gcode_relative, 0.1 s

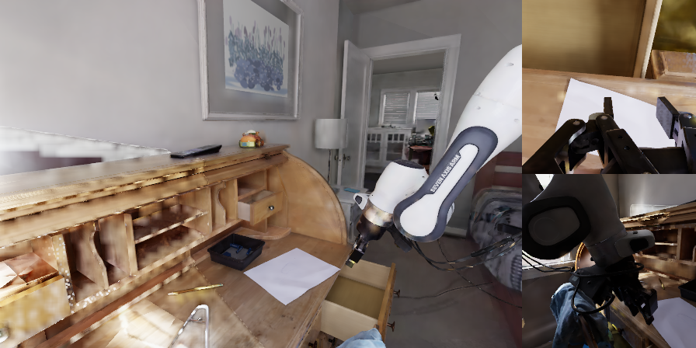R 538 -8 108, 38 2 -92, -33 93 -12, 46. Camera 165 670 537, 75 -63 -21, -64 -77 -1

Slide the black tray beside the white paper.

G91 G1 X21.0 Y16.4 Z0.5 A0.1 B-0.7 C0.1 S43.4
